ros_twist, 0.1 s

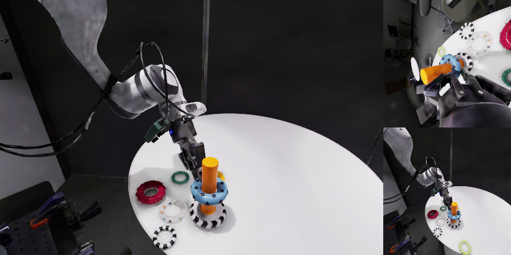R 505 -184 108, -16 -68 -72, 14 71 -69, 29. Camera 193 -486 503, 60 64 -48, 73 -68 0

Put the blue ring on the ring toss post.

twist: {linear: {x: 0.001, y: 0.006, z: -0.068}, angular: {x: 0.00, y: 0.00, z: 0.00}}
gripper: {position: 0.000}
